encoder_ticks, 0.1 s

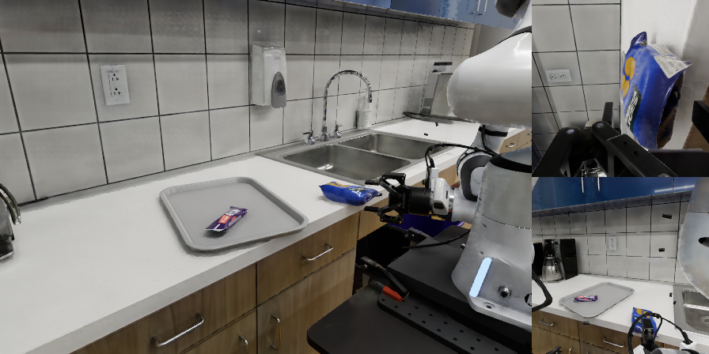R joints -81 46 14 -142 89 104 81, 383 -182 23, 93 37 -6, -6 -2 -100, 75. Camera -122 649 397, 71 -63 -32, -67 -75 0
1125,2566,2213,432,3062,3230,2971,75

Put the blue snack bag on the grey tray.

1125,2571,2212,437,3060,3228,2970,74
